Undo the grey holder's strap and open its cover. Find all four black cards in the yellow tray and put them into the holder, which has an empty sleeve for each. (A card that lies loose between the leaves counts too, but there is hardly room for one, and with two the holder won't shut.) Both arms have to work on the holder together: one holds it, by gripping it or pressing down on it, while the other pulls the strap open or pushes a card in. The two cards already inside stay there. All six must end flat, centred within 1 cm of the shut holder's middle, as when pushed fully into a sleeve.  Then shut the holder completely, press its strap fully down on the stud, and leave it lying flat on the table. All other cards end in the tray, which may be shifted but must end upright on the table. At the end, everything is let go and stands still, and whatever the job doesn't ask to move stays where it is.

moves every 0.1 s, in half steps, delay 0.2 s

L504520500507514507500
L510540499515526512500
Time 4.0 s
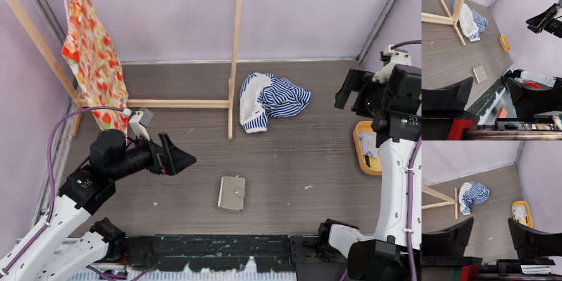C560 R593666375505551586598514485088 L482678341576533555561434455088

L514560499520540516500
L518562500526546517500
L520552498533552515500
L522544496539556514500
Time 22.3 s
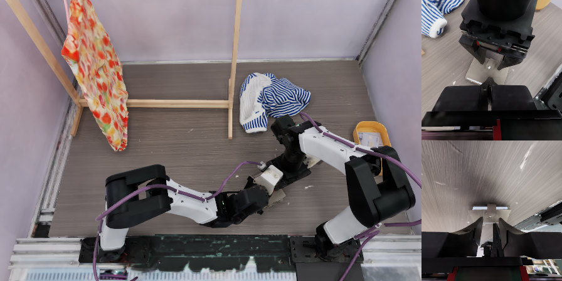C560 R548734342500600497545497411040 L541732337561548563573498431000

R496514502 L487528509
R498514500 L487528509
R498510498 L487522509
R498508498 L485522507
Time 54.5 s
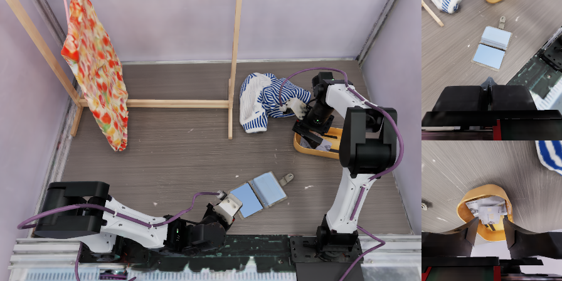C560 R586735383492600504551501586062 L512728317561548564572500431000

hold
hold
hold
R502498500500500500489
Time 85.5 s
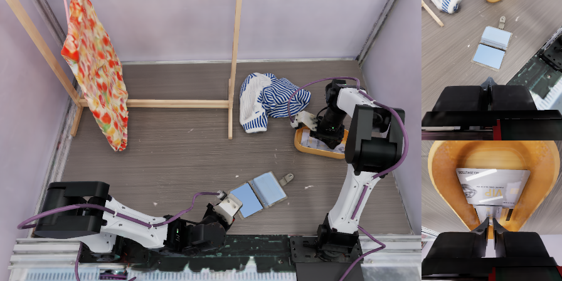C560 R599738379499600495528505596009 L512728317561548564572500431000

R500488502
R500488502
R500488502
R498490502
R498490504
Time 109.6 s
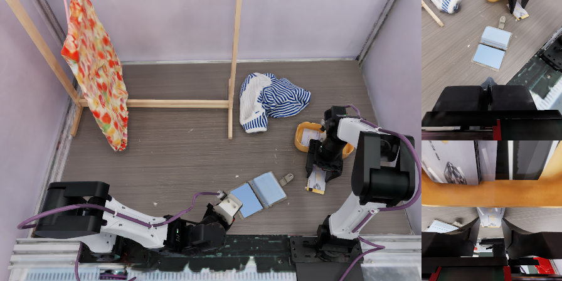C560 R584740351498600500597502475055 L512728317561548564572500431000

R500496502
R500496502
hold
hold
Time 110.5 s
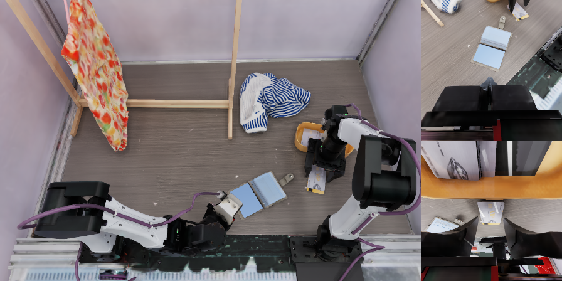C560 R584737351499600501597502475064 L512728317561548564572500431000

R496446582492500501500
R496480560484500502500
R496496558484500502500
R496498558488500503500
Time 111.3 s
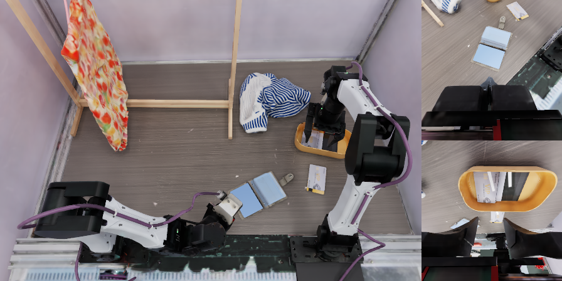C560 R584723376499600504597502475064 L512728317561548564572500431000

R498512518
R500516522
R500518522
R500516522
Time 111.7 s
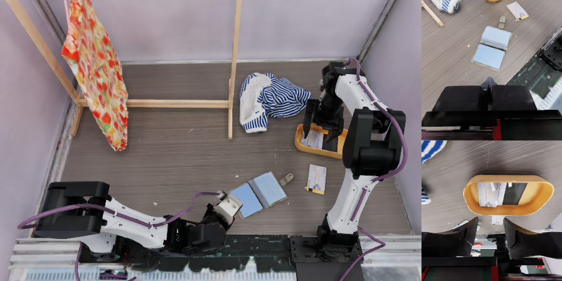C560 R584724379499600502597502475064 L512728317561548564572500431000

R498514524
R499514528
R499512526
R500510522
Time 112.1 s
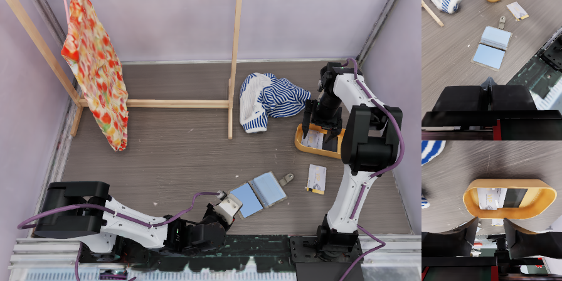C560 R583726380498600500597502475064 L512728317561548564572500431000

R500506520
R500504520
R500502520
R500504518
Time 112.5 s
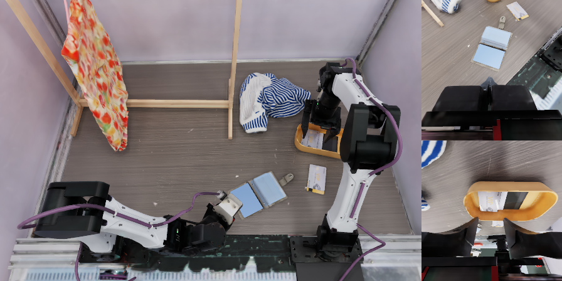C560 R583727381498600500597501475064 L512728317561548564572500431000

R499504514
R499502506
hold
hold
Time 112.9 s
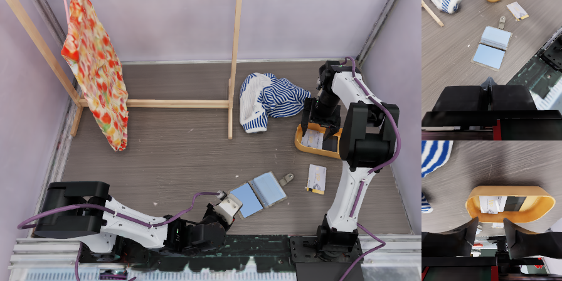C560 R583728383498600500597502475064 L512728317561548564572500431000

hold
hold
hold
R496518498500504500500
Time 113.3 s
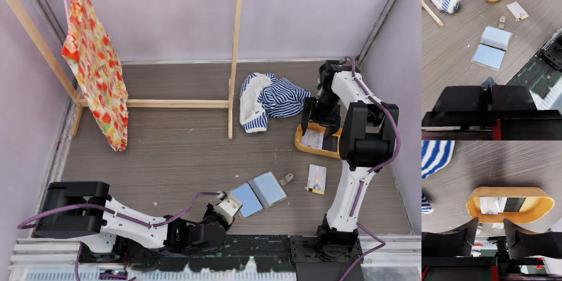C560 R583728383498600501597502475064 L512728317561548564572500431000

R494534499500508500500
R494538499500508500500
R493546493498508500500
R493548487496508502500
R495544487496506502500
R497536490496506500500
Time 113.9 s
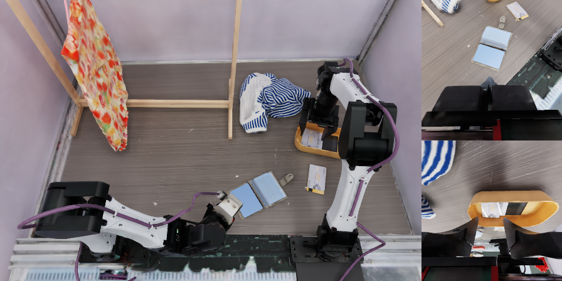C560 R583731385499600502596502472064 L512728317561548564572500431000

R497534490
R497534488
R497530486
R500532484
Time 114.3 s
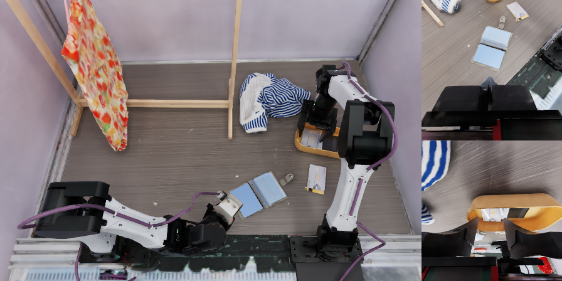C560 R582734385499600502595502470064 L512728317561548564572500431000

R500534484
R500530484
R500526484
R500522484
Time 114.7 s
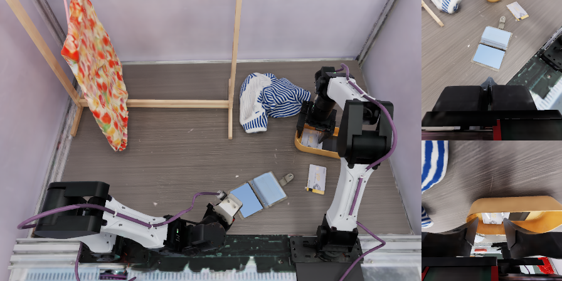C560 R582736385499600502595502469064 L512728317561548564572500431000

R500518484
R500518482
R500514484
R501508492
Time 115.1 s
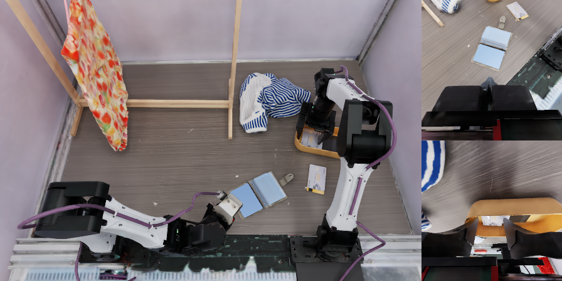C560 R582738385499600502595502469064 L512728317561548564572500431000

hold
hold
R502502500500500500495
R502502500500500498495
R502502500500500500488
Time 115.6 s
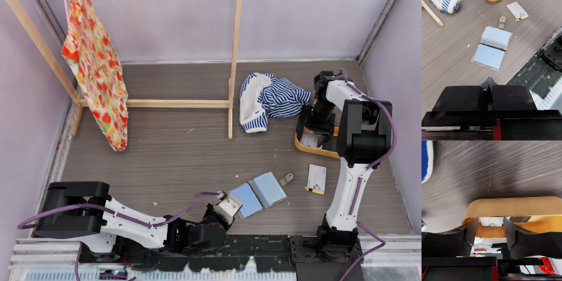C560 R582739383499600500595501469063 L512728317561548564572500431000

R500502500500500500491
R498500500500500502493
hold
hold
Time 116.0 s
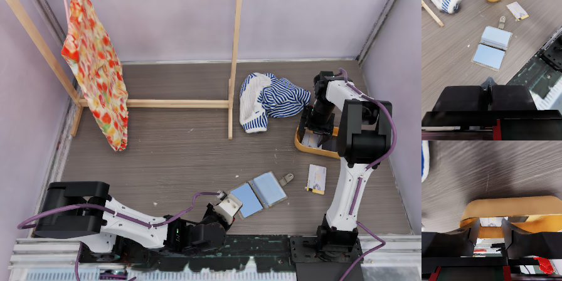C560 R583739383500600500595500469054 L512728317561548564572500431000

hold
R498494502502500502507
R497486506504500500500
R498476504
R498466504502500502500
R498450504
R498436502
R497416506
R499400506
R501410506
R502422504
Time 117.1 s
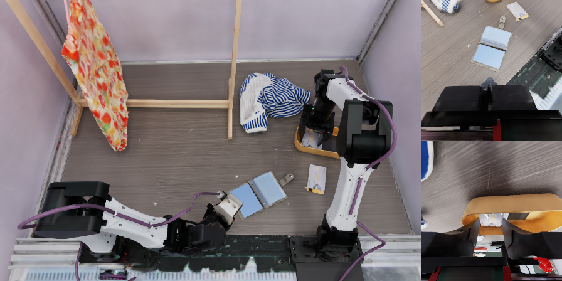C560 R582737383499600498595501469054 L512728317561548564572500431000

R502438502
R502446502
R501448506508500499500
R501448508508500499500
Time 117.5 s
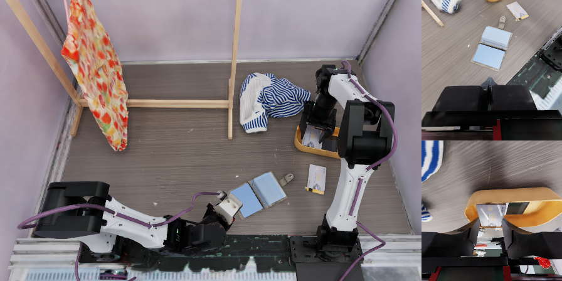C560 R582732383499600498595500469054 L512728317561548564572500431000

R501452508508500499500
R501466508506500499500
R502486502
R500504498
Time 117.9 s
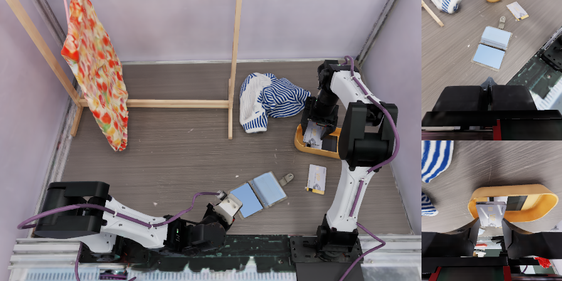C560 R582725384499600502595502469054 L512728317561548564572500431000

R500512496
R500512500
R500512500
R500512500
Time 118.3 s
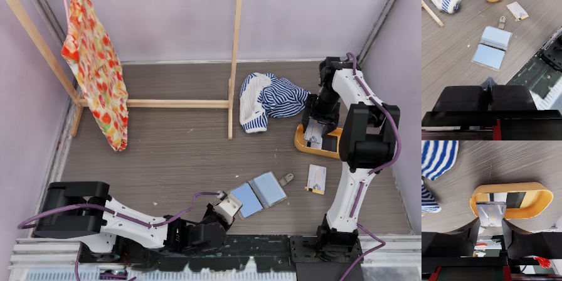C560 R582725384499600502595502469054 L512728317561548564572500431000

R500512500
R500512498
R500512498
R500510496
R500510498
R500506498
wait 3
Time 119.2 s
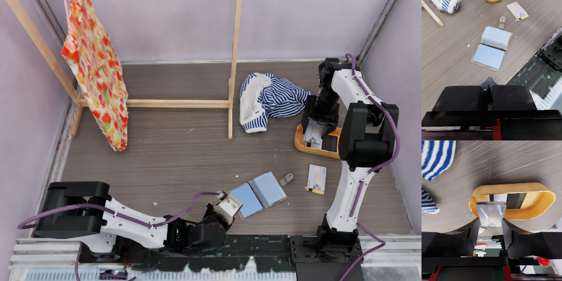C560 R582726384499600500595501469054 L512728317561548564572500431000

R499496470502498500500
R498492440502496500500
R497488429504494500500
R497468429510492499500
R498458438518492498500
R500468444516492498500
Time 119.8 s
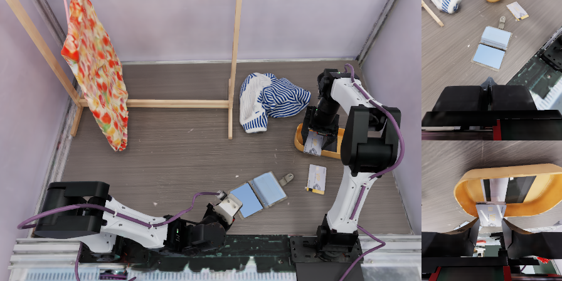C560 R582728373499600495595500469054 L512728317561548564572500431000

R498480436514490499500
R499490434512490499500
R500496440510490499500
R499514446510492499500
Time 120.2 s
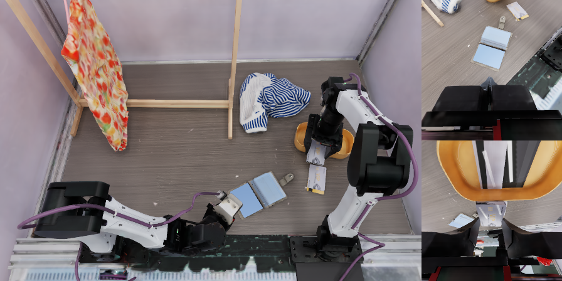C560 R581725361499600499596501472054 L512728317561548564572500431000

R502530462514494497500
R502544464512494499500
R502530480510496499500
R502524498514496499500
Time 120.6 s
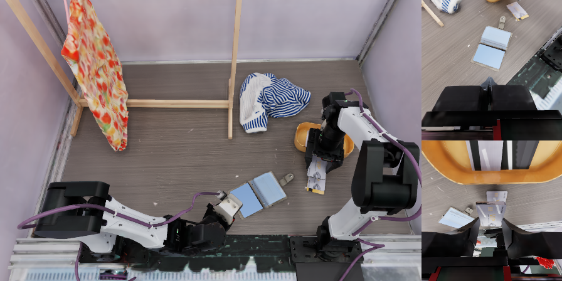C560 R581728351499600500596501473054 L512728317561548564572500431000

R503520506514496497500
R502524498512496499500
R502520498510496499500
R502516500512496499500
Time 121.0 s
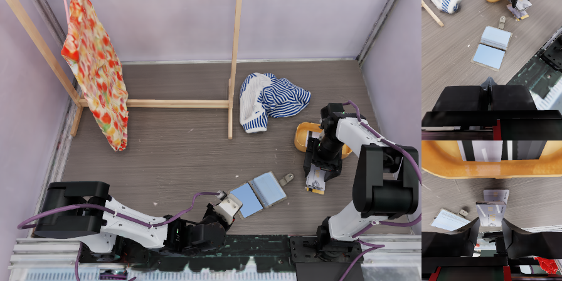C560 R580733348499600501596501473054 L512728317561548564572500431000

R503508506512496499500
R503508506510496499500
R503508510510496499500
R503512508508496499500
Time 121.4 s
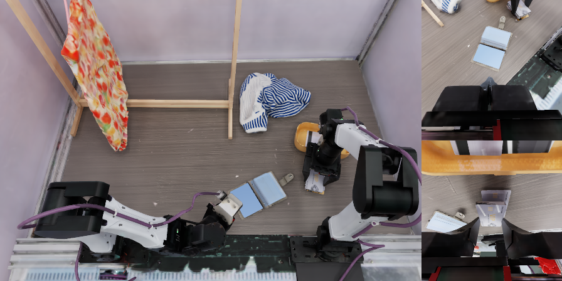C560 R580737346499600502596501473054 L512728317561548564572500431000

R504514504506496499500
R504510504506498499500
R502508504
R502504502
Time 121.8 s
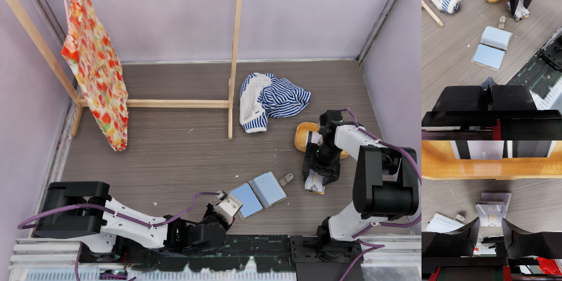C560 R580738347499600504596502473054 L512728317561548564572500431000

R502504502
hold
hold
hold
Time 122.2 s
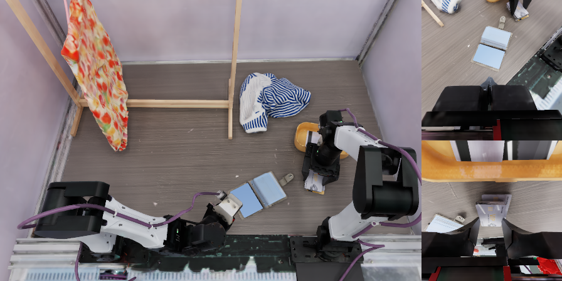C560 R580739348499600505596502473054 L512728317561548564572500431000

hold
hold
R502498502
hold
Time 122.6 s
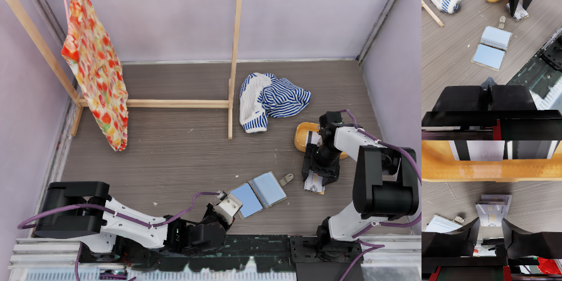C560 R580739347499600505596502474054 L512728317561548564572500431000

hold
hold
R502496500500500500514
R502498500500500500509
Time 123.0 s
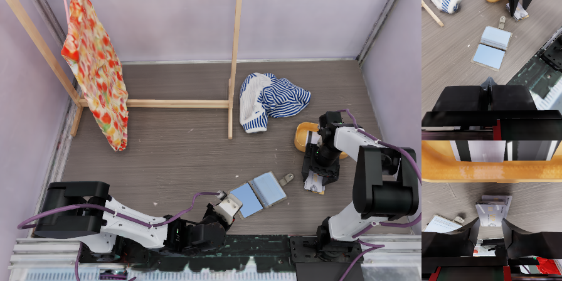C560 R580739347499600505597502474054 L512728317561548564572500431000

R502498500500500500506
hold
hold
hold
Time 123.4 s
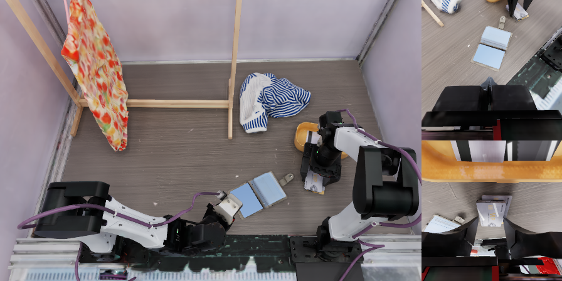C560 R580739348499600506597502475063 L512728317561548564572500431000

hold
R503480508510500499500
R504462519520500500500
R508462517507500489511
R511472509488502479511
R516488500465504468521
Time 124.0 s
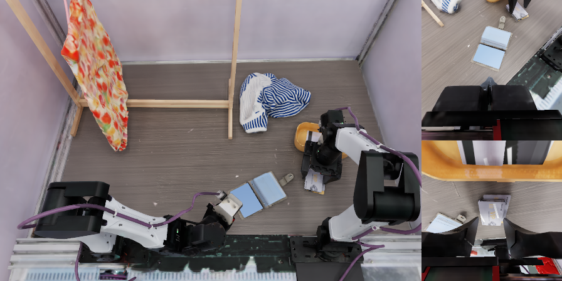C560 R581736349500599512597503475064 L512728317561548564572500431000

R518490502457506464514
R516492498467506471509
R515492491480508480500
R511492487489506489500
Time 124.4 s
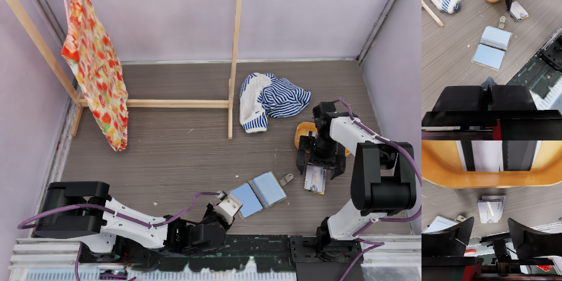C560 R582734352514599499596486478086 L512728317561548564572500431000

R507494493493506493500
R504496498496504496500
R502496502496504496500
R502496504
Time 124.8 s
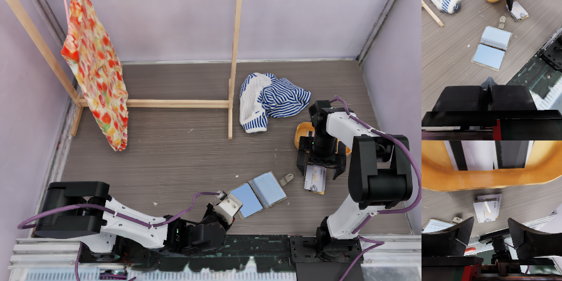C560 R584733350517598495596482477086 L512728317561548564572500431000

R499498506
hold
hold
hold
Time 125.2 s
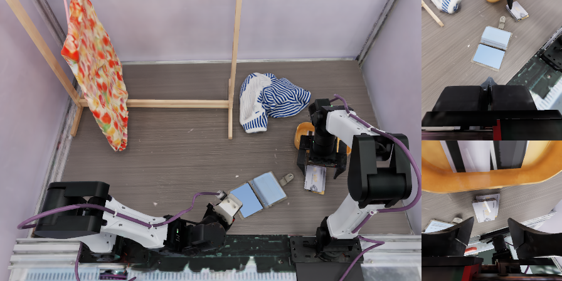C560 R584733350519598494595480476086 L512728317561548564572500431000

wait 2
R500506498500502500500
R501512494
R501516494
R501520494
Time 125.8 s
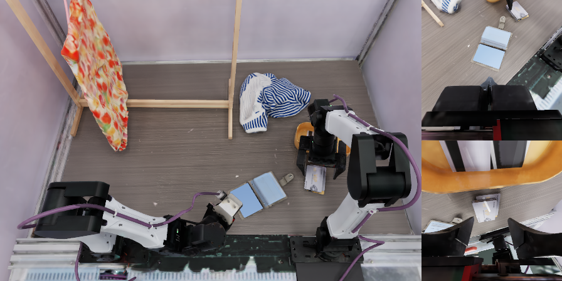C560 R584733350519598494595480475086 L512728317561548564572500431000

R501524492
R501528490
R501530488
R501526486
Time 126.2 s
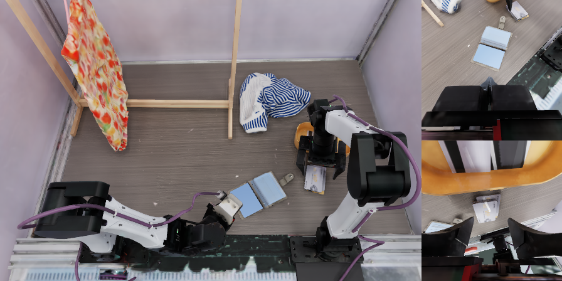C560 R584734350519598494595480475086 L512728317561548564572500431000

R501520488
R501516490
R501516488
R501514488
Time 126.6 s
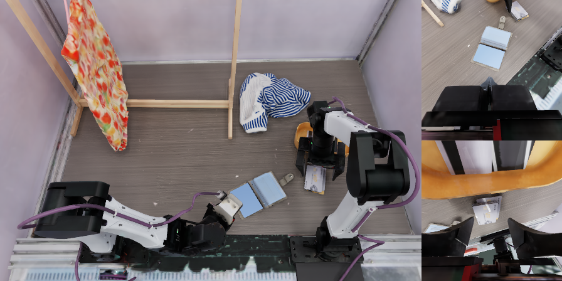C560 R584735350519598494595480475086 L512728317561548564572500431000

R501516488
R501512488
R501508494
hold
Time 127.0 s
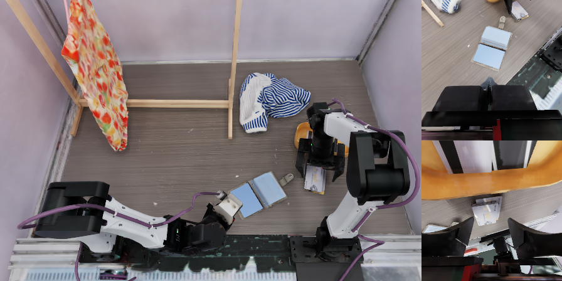C560 R584737349519598493595480475086 L512728317561548564572500431000

hold
hold
hold
hold
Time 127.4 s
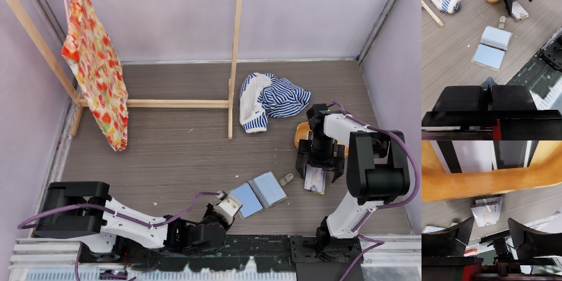C560 R584737349519598493595480475086 L512728317561548564572500431000

hold
R500502498
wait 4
R500500500500502500460
R500500500500502500460
R500500500500502500460
R500500500500500500463
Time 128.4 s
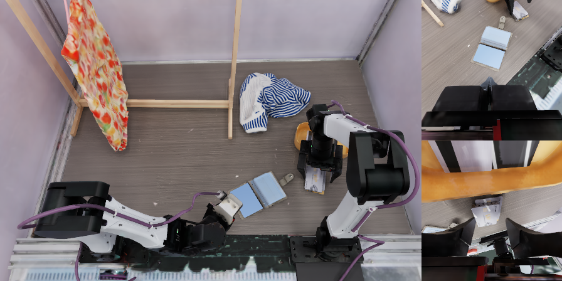C560 R584737349519598493595480475048 L512728317561548564572500431000

R500500500500500500468
R500500500500500500483
hold
hold
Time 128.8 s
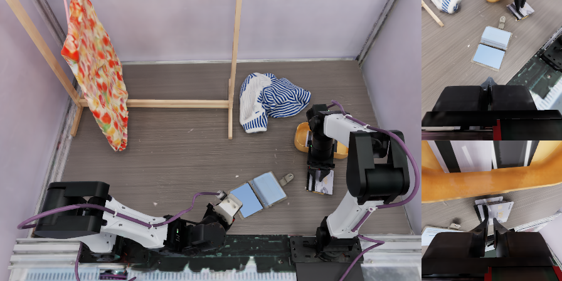C560 R584737349519598493594480474012 L512728317561548564572500431000

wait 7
R500502500
hold
hold
R502502500
R506502499
R508502499
R510502499
R508500499
R508500499
R506500499
R506500499
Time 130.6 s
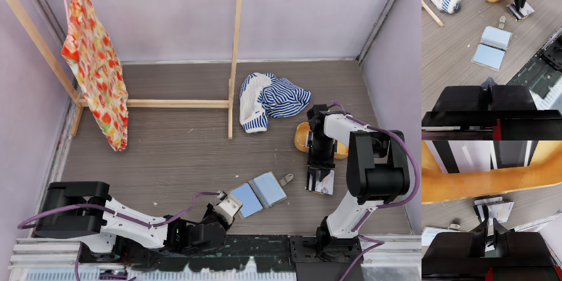C560 R584738349519598493594480474012 L512728317561548564572500431000

R506500499
R506500499
R504500498
hold
hold
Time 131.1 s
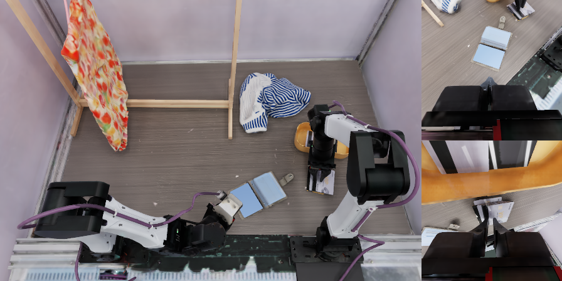C560 R585738349519598492594480474012 L512728317561548564572500431000

hold
R502490504506500499500 L515512508
R501482510510500497500 L533524515
R502464524512500501515 L548536523500498498500
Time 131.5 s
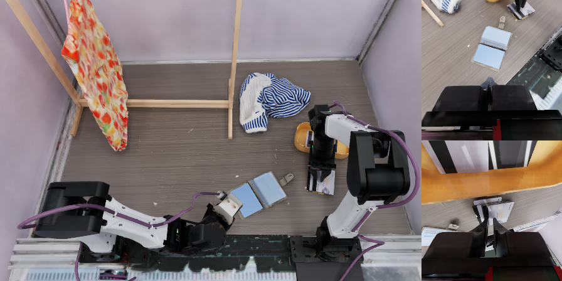C560 R585738349519598493595480475012 L512728317561548564572500431000

R502446538512500505515 L561532528
R502428559511498511533 L564514525499498490500
R498412578513498515523 L560504520499500486500
R493416590510496521530 L545494513499502488500
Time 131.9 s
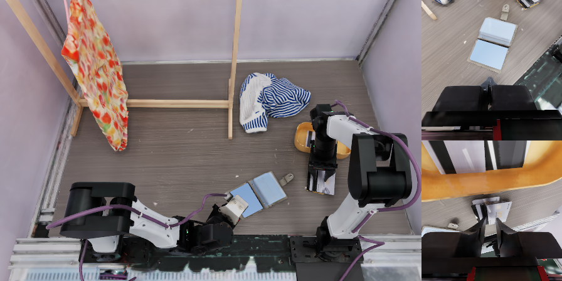C560 R586736350519598495594480474029 L515737320557551564573504432000

R489432585502496524515 L531490509499502490500
R486460557494494521510 L521488506499502492500
R484478557494494521500 L519490506501502494500
R482486555496494522500 L518490506501500494500
